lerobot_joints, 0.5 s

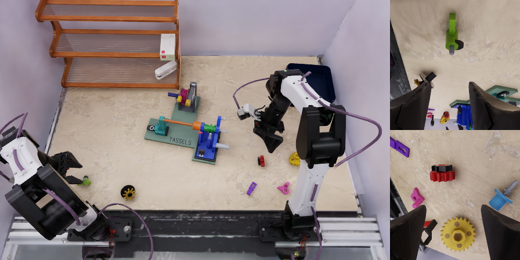R joints 5 116 90 -84 -18 -76, 284 -259 80, -37 29 -88, 89 -15 -42, 69. L joints 45 77 52 -71 8 -56, 157 384 98, 3 -17 -99, 98 19 0, 49. Camera -154 12 966, 48 -1 -88, 0 -100 1
{"right_j1.pos": 4.7, "right_j2.pos": 115.6, "right_j3.pos": 89.6, "right_j4.pos": -84.4, "right_j5.pos": -18.5, "right_j6.pos": -76.1, "right_grip.pos": 77, "left_j1.pos": 44.8, "left_j2.pos": 76.9, "left_j3.pos": 52.3, "left_j4.pos": -70.6, "left_j5.pos": 8.4, "left_j6.pos": -55.7, "left_grip.pos": 55}

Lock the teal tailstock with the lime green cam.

{"right_j1.pos": 4.5, "right_j2.pos": 116.5, "right_j3.pos": 89.3, "right_j4.pos": -87.1, "right_j5.pos": -19.0, "right_j6.pos": -76.6, "right_grip.pos": 78, "left_j1.pos": 44.7, "left_j2.pos": 76.9, "left_j3.pos": 52.3, "left_j4.pos": -70.6, "left_j5.pos": 8.4, "left_j6.pos": -55.7, "left_grip.pos": 55}
